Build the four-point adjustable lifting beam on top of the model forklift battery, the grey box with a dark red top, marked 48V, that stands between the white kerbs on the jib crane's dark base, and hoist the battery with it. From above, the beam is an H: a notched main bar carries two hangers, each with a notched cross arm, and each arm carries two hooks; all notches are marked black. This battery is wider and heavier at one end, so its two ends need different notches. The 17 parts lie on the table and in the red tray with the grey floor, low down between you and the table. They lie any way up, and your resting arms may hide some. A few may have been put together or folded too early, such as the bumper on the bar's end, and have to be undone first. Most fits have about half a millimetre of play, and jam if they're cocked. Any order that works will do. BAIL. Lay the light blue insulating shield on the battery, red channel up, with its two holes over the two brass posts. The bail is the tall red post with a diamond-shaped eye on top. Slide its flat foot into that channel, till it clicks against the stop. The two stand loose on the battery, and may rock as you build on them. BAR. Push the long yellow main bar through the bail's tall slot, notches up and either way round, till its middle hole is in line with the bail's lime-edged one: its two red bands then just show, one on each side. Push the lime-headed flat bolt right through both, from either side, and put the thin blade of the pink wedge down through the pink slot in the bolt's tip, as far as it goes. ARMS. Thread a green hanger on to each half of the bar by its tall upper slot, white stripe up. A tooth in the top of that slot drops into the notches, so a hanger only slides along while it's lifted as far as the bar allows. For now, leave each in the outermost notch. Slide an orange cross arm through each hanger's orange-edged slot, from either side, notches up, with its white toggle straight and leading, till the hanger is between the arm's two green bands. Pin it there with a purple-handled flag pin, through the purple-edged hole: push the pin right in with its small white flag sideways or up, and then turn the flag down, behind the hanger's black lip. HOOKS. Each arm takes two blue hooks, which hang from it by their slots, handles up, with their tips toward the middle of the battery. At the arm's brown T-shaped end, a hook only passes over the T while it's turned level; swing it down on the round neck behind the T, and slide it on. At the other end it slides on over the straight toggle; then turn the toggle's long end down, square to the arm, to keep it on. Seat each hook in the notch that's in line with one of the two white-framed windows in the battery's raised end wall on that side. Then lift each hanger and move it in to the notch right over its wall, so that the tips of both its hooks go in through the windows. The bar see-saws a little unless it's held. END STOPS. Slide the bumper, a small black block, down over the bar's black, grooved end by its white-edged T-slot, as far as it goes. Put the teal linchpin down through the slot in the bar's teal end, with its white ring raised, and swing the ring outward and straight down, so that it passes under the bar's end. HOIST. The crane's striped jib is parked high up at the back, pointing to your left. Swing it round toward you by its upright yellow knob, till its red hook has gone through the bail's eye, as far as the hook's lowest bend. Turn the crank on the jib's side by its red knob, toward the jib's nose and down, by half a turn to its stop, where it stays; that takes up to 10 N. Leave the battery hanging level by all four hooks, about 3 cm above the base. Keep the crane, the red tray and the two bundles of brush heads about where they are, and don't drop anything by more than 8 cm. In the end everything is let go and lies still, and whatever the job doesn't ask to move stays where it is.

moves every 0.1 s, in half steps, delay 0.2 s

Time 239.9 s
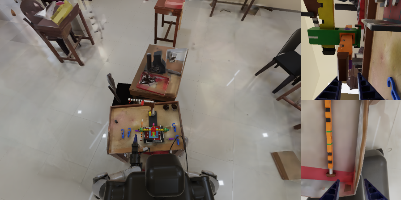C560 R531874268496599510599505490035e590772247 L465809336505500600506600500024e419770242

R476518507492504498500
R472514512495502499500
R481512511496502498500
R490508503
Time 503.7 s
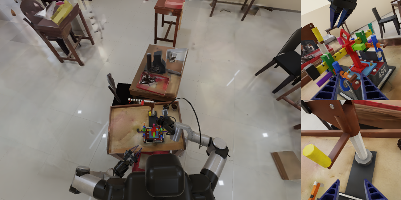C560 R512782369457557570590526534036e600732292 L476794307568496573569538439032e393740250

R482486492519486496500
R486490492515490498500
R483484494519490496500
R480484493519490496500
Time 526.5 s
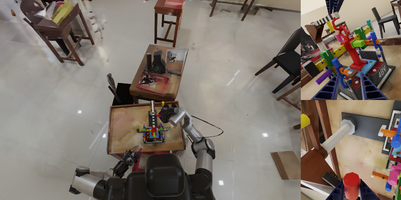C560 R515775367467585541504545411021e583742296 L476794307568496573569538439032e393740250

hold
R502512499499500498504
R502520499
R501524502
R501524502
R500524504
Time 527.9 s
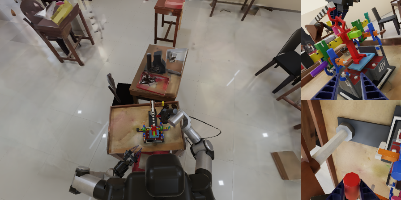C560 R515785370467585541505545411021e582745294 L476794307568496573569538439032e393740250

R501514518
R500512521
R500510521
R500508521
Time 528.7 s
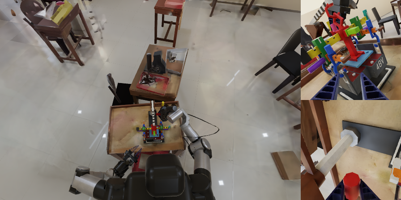C560 R514790377467585541504545411021e578744296 L476794307568496573569538439032e393740250

R501502509
R501500509
R502500511
R501500513
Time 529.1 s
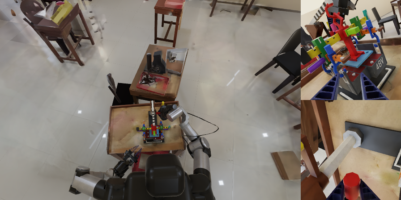C560 R514790380467585541504545411021e576742298 L476794307568496573569538439032e393740250

R500500512
R501500506
hold
hold
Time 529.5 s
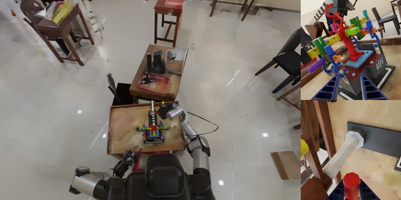C560 R514790381467585541505545411021e575741298 L476794307568496573569538439032e393740250

hold
R501500502500500500518
R501500502500500500518
R499498503501500502512
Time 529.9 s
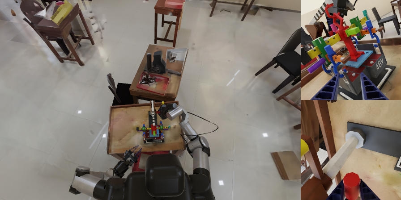C560 R514791382467585541504545411024e575741298 L476794307568496573569538439032e393740250

R497496502
R498496501
R498496501
hold
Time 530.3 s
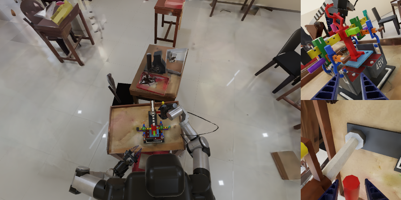C560 R515791382467585541504545411038e575741298 L476794307568496573569538439032e393740250

R505482493
R512466484
R530446480
R543436478
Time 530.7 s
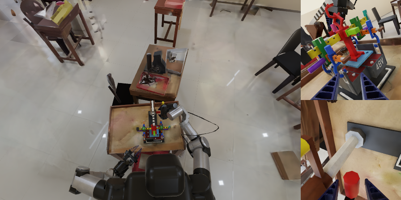C560 R515788381467585541504545411038e577741298 L476794307568496573569538439032e393740250

R551428480
R552428477
R531456486
R510488497
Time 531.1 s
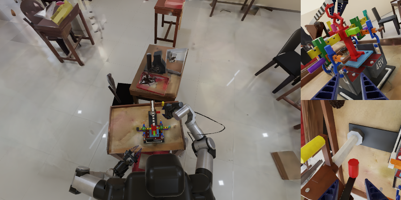C560 R524775376467585541504545411038e584738297 L476794307568496573569538439032e393740250

R498504497
hold
hold
hold
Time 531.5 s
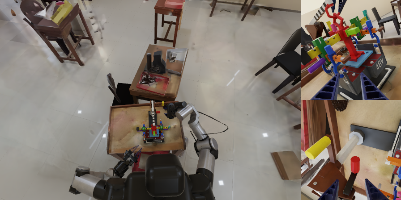C560 R527772375467585542504545411038e587737297 L476794307568496573569538439032e393740250

hold
hold
hold
hold
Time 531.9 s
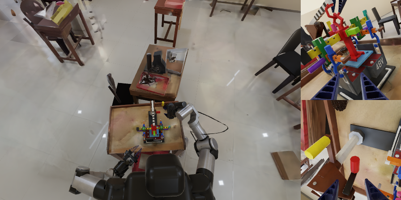C560 R527772375467585541504545411038e587737297 L476794307568496573569538439032e393740250

hold
hold
hold
hold
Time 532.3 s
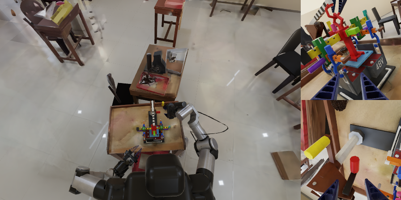C560 R527772375467585541504545411038e587737297 L476794307568496573569538439032e393740250

hold
hold
hold
hold
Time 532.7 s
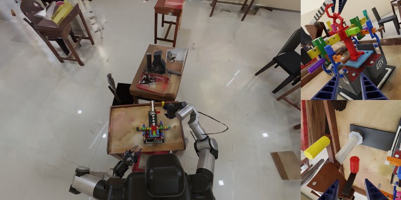C560 R527772375467585541504545411038e587737297 L476794307568496573569538439032e393740250

done
